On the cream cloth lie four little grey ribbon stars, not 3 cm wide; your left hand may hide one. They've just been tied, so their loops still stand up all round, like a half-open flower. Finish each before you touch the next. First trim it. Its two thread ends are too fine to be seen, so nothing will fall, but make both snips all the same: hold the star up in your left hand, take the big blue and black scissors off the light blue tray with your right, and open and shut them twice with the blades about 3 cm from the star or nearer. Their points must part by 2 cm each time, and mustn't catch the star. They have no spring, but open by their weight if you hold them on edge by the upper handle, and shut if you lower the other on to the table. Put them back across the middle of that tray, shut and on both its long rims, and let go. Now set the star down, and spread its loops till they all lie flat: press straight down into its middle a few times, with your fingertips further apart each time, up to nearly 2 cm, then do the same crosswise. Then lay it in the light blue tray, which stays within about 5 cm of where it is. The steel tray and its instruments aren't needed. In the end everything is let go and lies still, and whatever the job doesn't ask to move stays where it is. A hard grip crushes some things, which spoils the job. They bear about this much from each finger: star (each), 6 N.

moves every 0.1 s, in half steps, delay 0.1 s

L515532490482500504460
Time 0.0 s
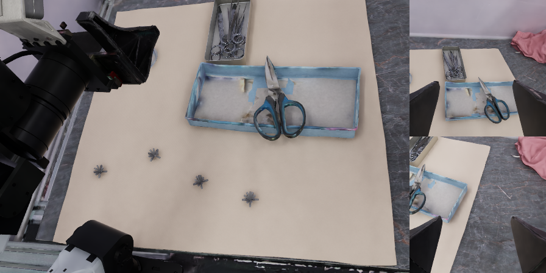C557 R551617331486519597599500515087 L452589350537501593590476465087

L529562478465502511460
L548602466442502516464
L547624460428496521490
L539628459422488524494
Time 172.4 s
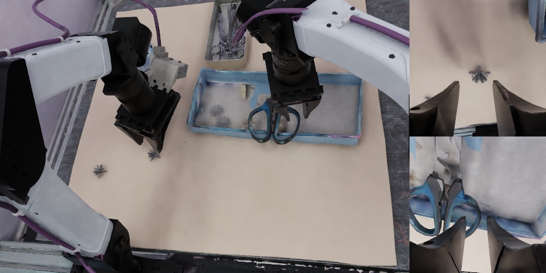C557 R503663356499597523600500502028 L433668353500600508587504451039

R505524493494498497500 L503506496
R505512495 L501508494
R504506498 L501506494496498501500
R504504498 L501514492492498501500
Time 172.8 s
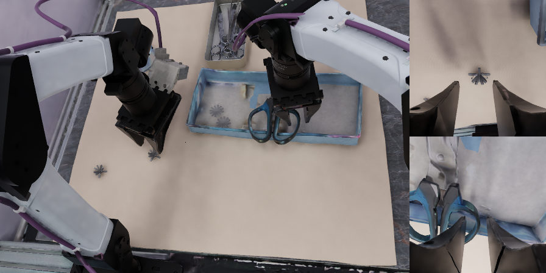C557 R503666355501598521600499503028 L433669353500600507587504451039

R504504498 L500522486488498504500
R504504498 L500524484486498504500
R504502498 L500522484488498504500
R504502498 L500514488492498501500
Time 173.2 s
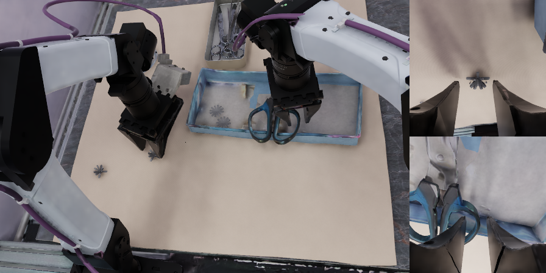C557 R503666355501598521600499503028 L433672352499600502587502451039

R504502498 L501510490494498501500
R504502498 L501506492
R504502498 L501504494
L501502494
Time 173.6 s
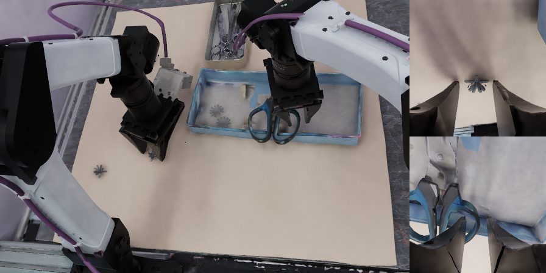C557 R504666355501598521600499503028 L433674351498600499587501451039

L501502494
L501502494
L501502494
L501502494
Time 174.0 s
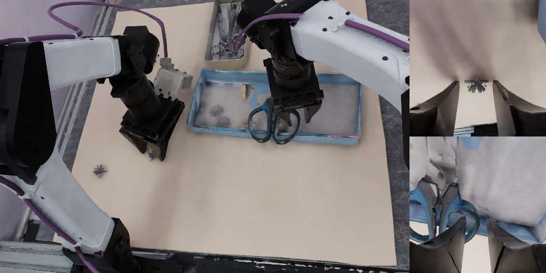C557 R504666355501598521600499504028 L433674351498600499587501451039

L501502494
L499502494
L499502494
L499502494
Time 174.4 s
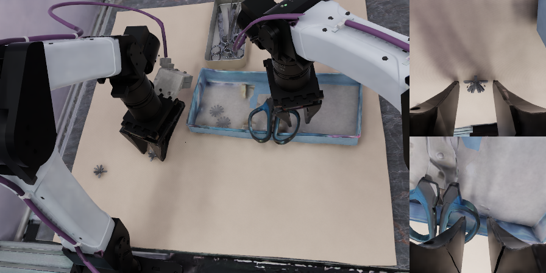C557 R504666355500598520600499504028 L433674351499600499588501452039

L499502496
L499502494
L499502496
L499500496
L499500496
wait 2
R498502500 L500500498500500500487
R498506500 L498500498500500500487
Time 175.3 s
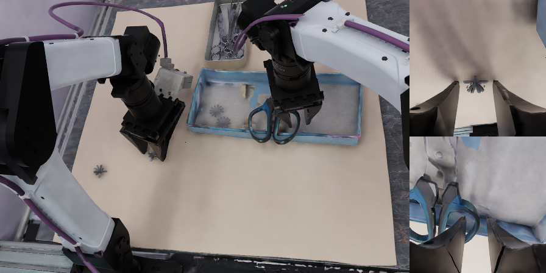C557 R504667354501598520600499504028 L433674351499600499588501452038

R498506502500500500472 L500502498500500500490
R499504504500500500472
R497500504502500502483
R499502504502500500493
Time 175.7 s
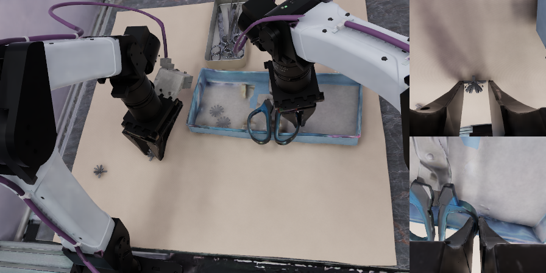C557 R504667354501598519600499504008 L434674351499600499588501452028

R499502504502500500493
R499502504502500500493
R499500504
R499502504
R501502504 L502466498
R499502504 L508434499498498502500
R501502504 L531392504500490502500
R499502504 L557356519504482499500
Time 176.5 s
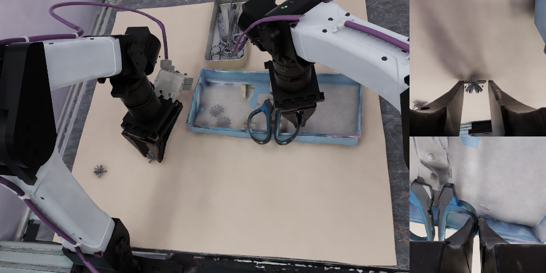C557 R504667354501598519600499504008 L434672349498600496588500452028

R497468508509500505493 L580344528508472499500
R497436510513500508493 L591350518504464499500
R495406509520500514493 L597364503498458502500
R495376509525500519493 L601376499494454503500
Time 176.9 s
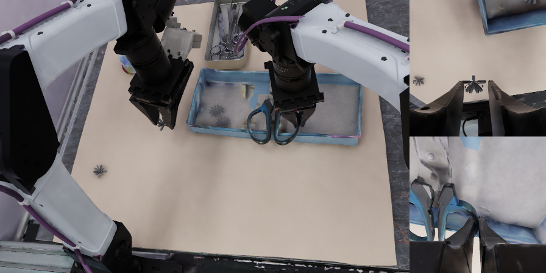C557 R504667354500598520600499504008 L447651356500600502591501459028

R492360503532500526493 L595402498490454503500
R490358501537502534493 L586422497491454505500
R489382489543500535493 L558458493491462505500
R486404486549502534493 L535484493493470505500
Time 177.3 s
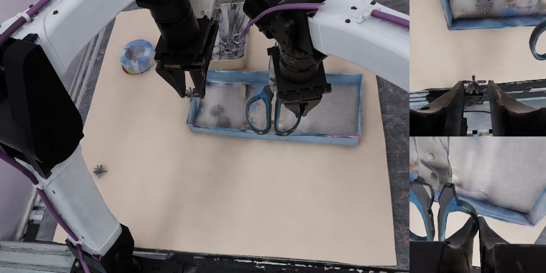C557 R505655352494595529600505504008 L464638358499600501597501475028

R478426485564502528493 L511496494496480502500
R471434492579502522493 L504494501498486502500
R461434495597504514493 L501490504502492500500
R458428503606506512493 L501490506
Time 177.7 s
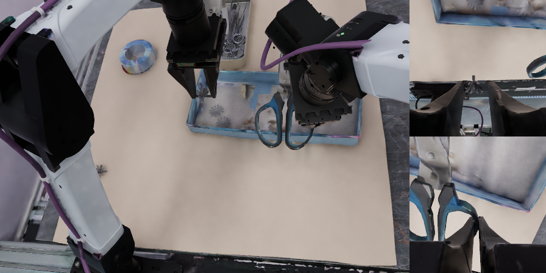C557 R508653343489587548599509507008 L467638356498600498599502484028

R464424515612508508493 L499490506
R470420520616510505493 L499490506
R475422525608510496493 L499490506
R479424523603512489493 L501490506
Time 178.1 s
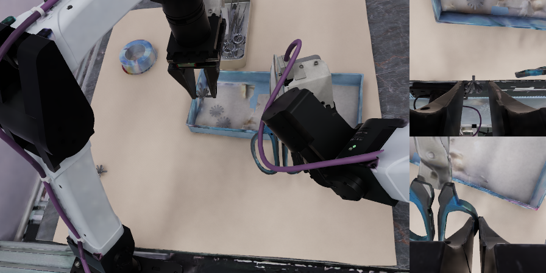C557 R505656337490562578599498514008 L467638356498600498599502485028

R484428528592512478493 L501492506
R489448526580514467493 L501496504
R496472519565514457493
R502480512557514454493
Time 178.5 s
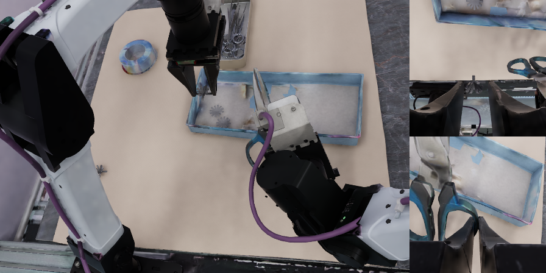C557 R503656338496530595596475512008 L467637356498600499599502486028

R501476508546514464493
R501474504539512473493
R504480501528510482493
R504492501519508488493
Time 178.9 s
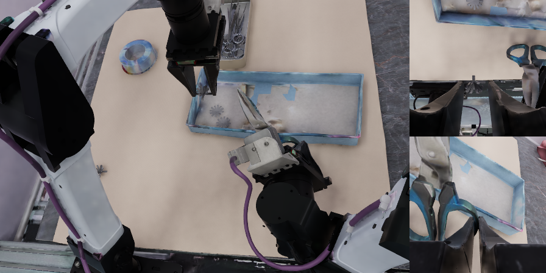C557 R503658339502512599589455504008 L467637356498600499599502486028

R502496500509506493493
R500500500505504493493
R498502498501502494493
R496502499
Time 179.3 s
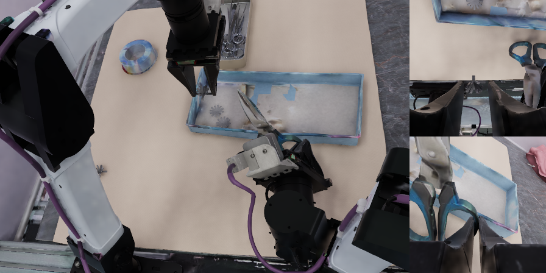C557 R504658339505505600588452498008 L467637356498600499599502486028

R496502499
R496502499
R496502499
R496502499
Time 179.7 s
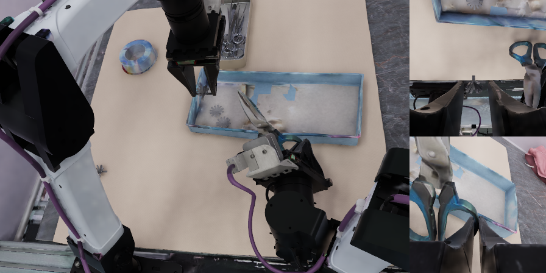C557 R504658339505504600587451497008 L467637356498600499599502486028

R496504499
R496504499
R496502499
R496504499
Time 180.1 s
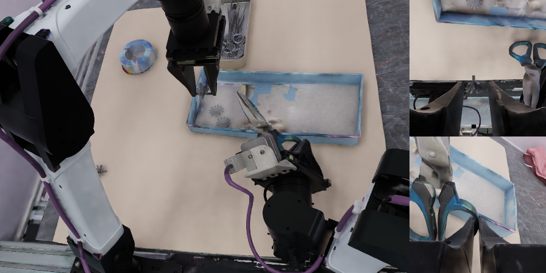C557 R504658339506504600587451496008 L467637356498600499599502486028

R496504499
R498504500
R498504500
R498504498
R498504498
R498502500
R498504500
R498504498
R498502500
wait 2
L522500499
L542500497
L572500493
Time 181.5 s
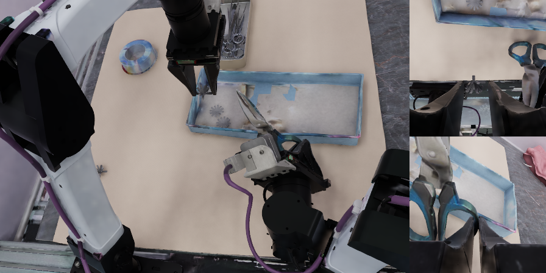C557 R504658339507504600587450496008 L468636357498600499599501486028

L591500484
L588500480
L578500480497498504500
L552500479495496505500
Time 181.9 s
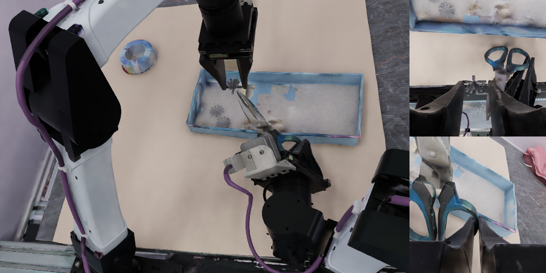C557 R504658339507504600587450496008 L480637358500600501599501484028

L536498481495496505500
L516498482495496505500
L506498483497498504500
L500498484
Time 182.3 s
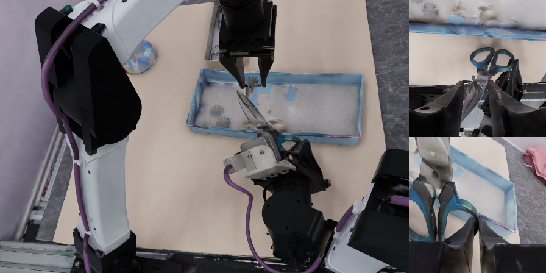C557 R504658339507504600587450496008 L488637357499600500599501486028

L500500484
L500500486
L500500486
L498500488
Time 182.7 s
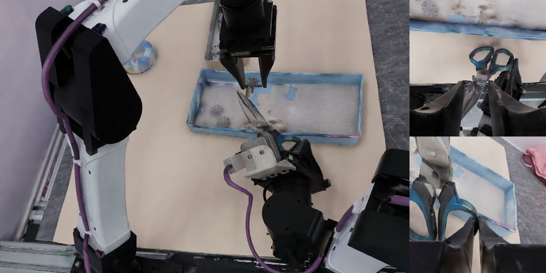C557 R504658339507504600587450496008 L488637357499600500599501487028

L497500492
L496500497
L496500499
hold
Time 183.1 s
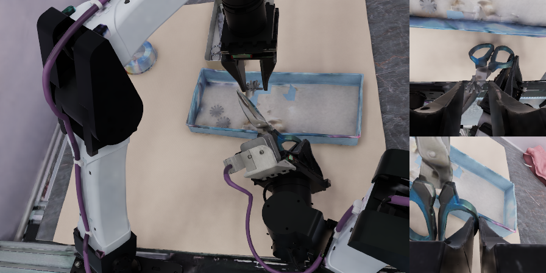C557 R504658339507504600587450496008 L488636355498600499599502486028

hold
R508504497501502506493
R514508496502504512493
R524508495502504512493
R531506492501502510493
R539500493500500498493
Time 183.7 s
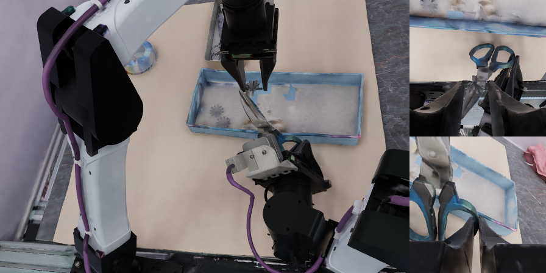C557 R504658339507504600588452496008 L488636355498600499599502486028

R546494496498498484493
R540490497498500482493
R542486499496498472493
R544482498495498464493
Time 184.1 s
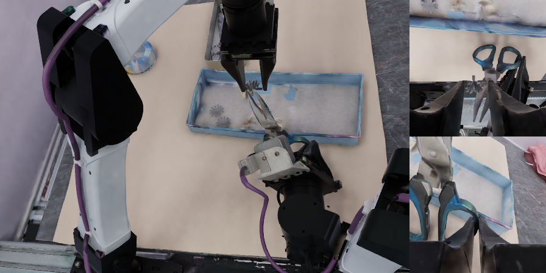C557 R507658338504504600588453498008 L488637355497600499599502486028

R546480500495496460493
R542478501495496458493
R532486500496498468493
R524490501497500476493
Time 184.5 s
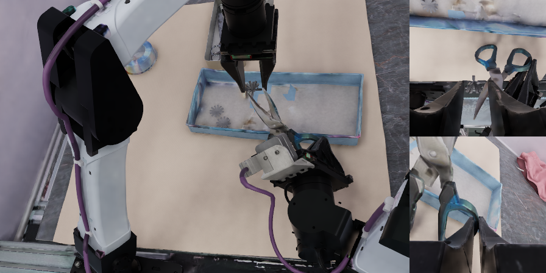C557 R511655338502505600581441502008 L488637355497600499599503486028

R522496499498500484493
R522496499498502486493
R500500500500500500493
hold
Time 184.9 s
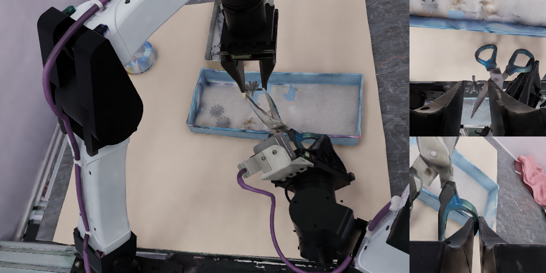C557 R511655338501506600578438503008 L488637355497600499599503486028

hold
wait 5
L499500494
L498500488
L498498488
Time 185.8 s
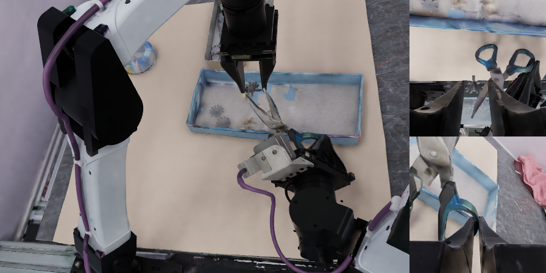C557 R511655338501506600579438503008 L487637354496600498599503486028

L505494495
L508490501503500496500
L508492503
L506494503
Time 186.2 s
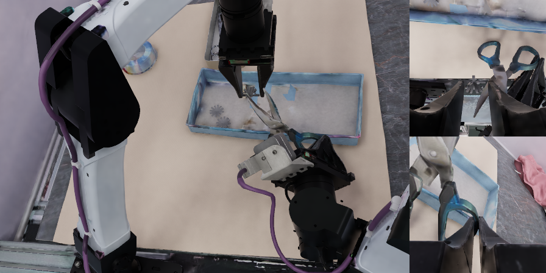C557 R511655338501506600579438503008 L487637353496600497599504486028

L508494503
L508494503
L506494503
L506494501
L504494503
L504494501
L504496501
L502496502
L502498502
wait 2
R494504501501502508493
R488508500502502514493
R482512500503504522493
R482512498503506526493
